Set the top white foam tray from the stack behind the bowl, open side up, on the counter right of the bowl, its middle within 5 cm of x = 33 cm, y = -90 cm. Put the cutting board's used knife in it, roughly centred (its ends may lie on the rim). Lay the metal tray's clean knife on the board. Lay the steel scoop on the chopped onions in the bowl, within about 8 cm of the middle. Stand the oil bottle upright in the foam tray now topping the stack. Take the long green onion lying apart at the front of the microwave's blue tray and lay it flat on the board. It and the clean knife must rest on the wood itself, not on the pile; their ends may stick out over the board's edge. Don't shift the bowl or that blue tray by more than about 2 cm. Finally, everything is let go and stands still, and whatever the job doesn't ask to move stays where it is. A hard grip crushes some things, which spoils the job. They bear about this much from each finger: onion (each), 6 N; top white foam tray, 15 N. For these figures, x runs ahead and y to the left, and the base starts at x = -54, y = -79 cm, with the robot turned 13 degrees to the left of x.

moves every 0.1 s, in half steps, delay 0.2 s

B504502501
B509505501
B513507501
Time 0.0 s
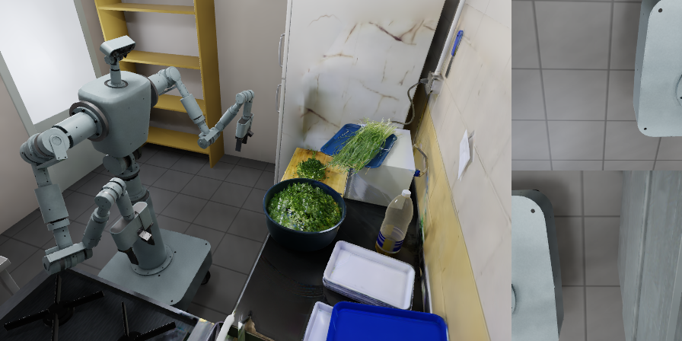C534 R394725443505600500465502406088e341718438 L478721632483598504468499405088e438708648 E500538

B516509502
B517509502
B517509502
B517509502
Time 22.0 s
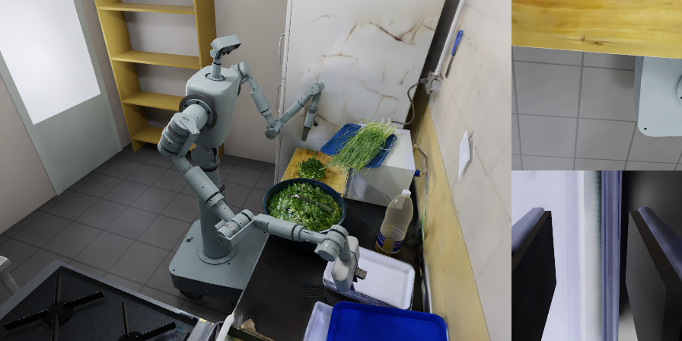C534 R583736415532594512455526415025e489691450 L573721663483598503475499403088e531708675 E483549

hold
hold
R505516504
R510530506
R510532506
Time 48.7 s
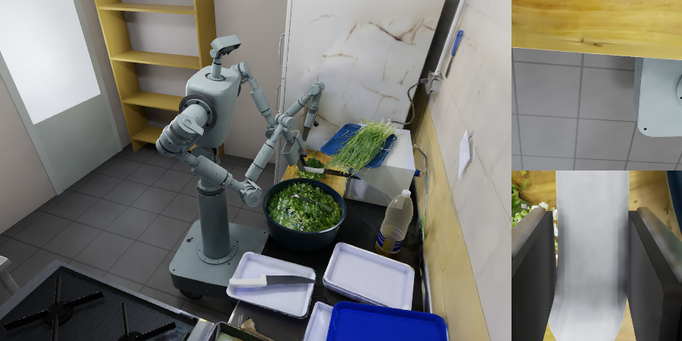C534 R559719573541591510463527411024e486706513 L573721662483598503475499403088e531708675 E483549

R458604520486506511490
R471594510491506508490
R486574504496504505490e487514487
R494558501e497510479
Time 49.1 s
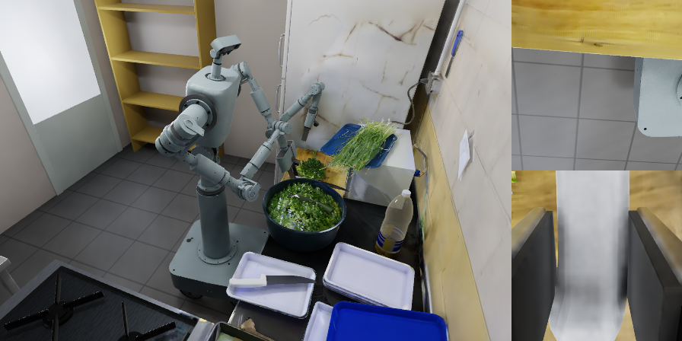C534 R550740580533594498458513410024e481709520 L573721662483598503475499403088e531708675 E483549

R499540498
R498530497
R499516498498500501523
R500506500500500500523
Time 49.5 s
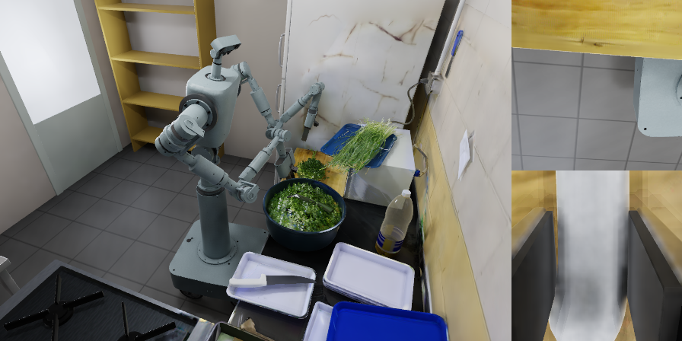C534 R549751581532595496457511411024e479711518 L573721662483598503475499403088e531708675 E483549

R500500500500500500516
hold
hold
hold
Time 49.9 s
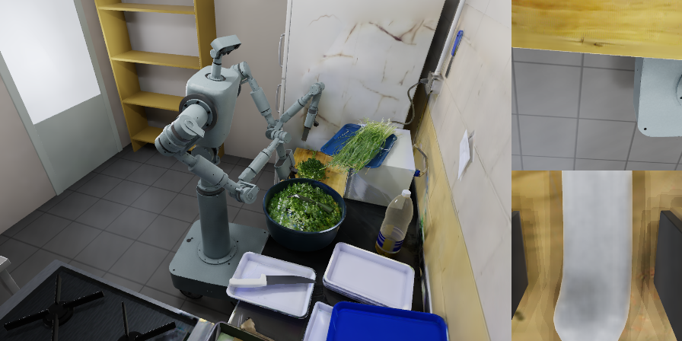C534 R549752581532595496457511411047e478711518 L573721662483598503475499403088e531708675 E483549

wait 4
R494482501
R488464503
R489434502503498498500
R489408497508494498500
R497388490513490495524e535480481
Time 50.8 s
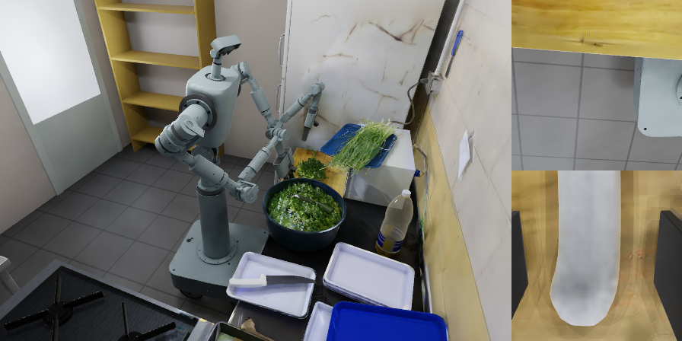C534 R547749581531595495457510410047e479711518 L573721662483598503475499403088e531708675 E483549

R507380484518488494524e540476477
R519380473518486492508
R521382469518486492500
R526386461519486489500
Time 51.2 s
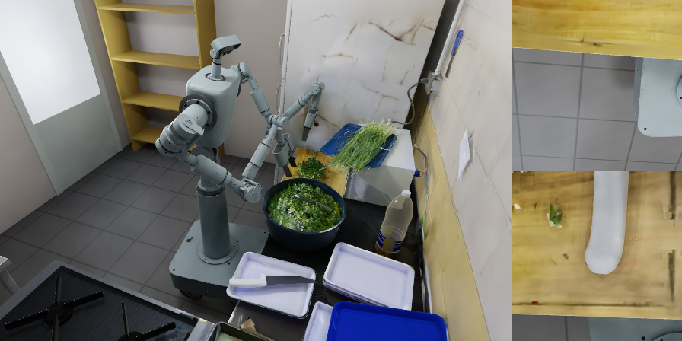C534 R546727579533594506463519409071e485707516 L573721662483598503475499403088e531708675 E483549

R532388456520486486500
R537394445519486484500
R540398439518486483500
R545408431514488480500e519484461
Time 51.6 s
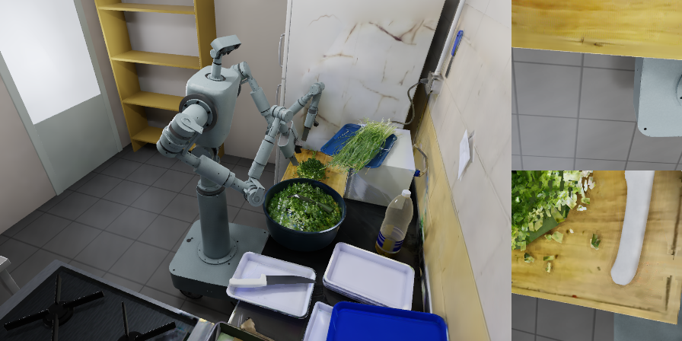C534 R552700570540588525477536410071e493702508 L573721662483598503475499403088e531708675 E483549

R548414425513490478500e513488462
R553424420512490477500
R559432412508492474500
R562446405504494475500
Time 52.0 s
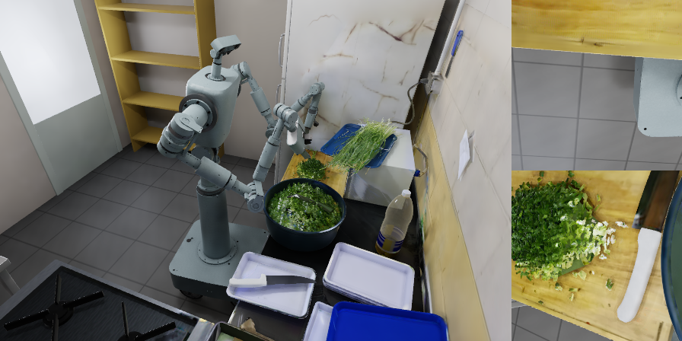C534 R561681556549578539493548413071e497699499 L573721662483598503475499403088e531708675 E483549

R566456403499496475500e496502458
R569466401494500474500e490506467
R570476403494500474500
R570488403489502474500
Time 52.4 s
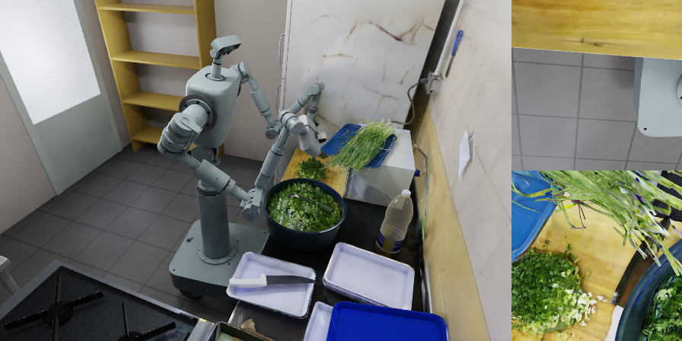C534 R575669537562566542507549413071e498698487 L573721662483598503475499403088e531708675 E483549

R574494401486504476500
R575500402484506477500e480512470
R575504402483508475500e477516481
R573510408481508476500
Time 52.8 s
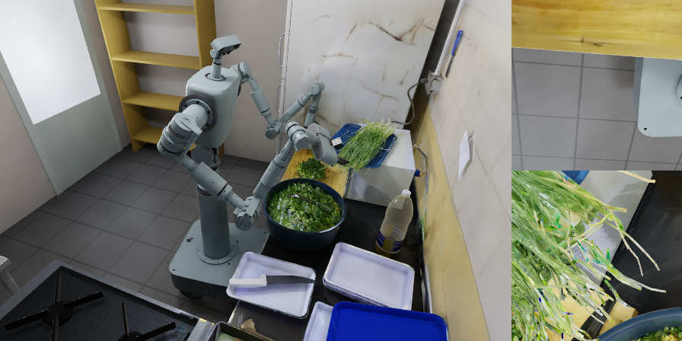C534 R591666516575556536515538409071e494700477 L573721662483598503475499403088e531708675 E483549

R572516406480508477500
R572520406478510478500
R573522408478510478500e478514487
R565522422480510482500e485512498
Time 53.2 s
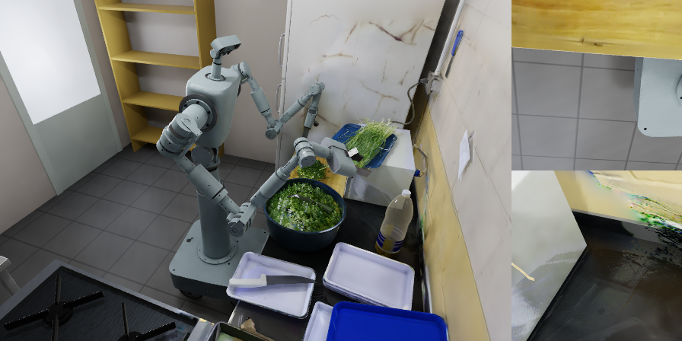C534 R607666496586544524515522404071e489703472 L573721662483598503475499403088e531708675 E483549

R555522432482510485500
R542516449486506488500
R530516461490506492500
R523510472494504494500
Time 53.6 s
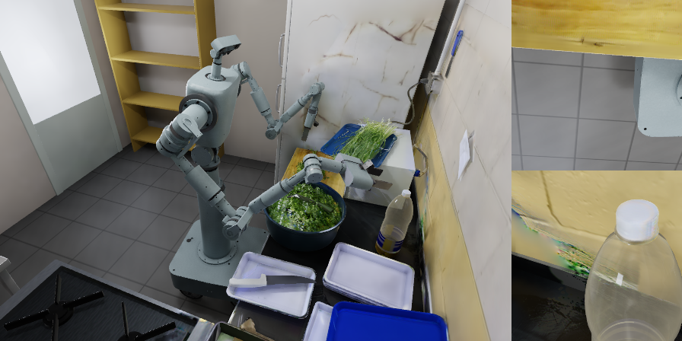C534 R620669482593535512510507401071e486705470 L573721662483598503475499403088e531708675 E483549

R520508479492502495500
R511506487e501504513
R501504497e502504515
hold
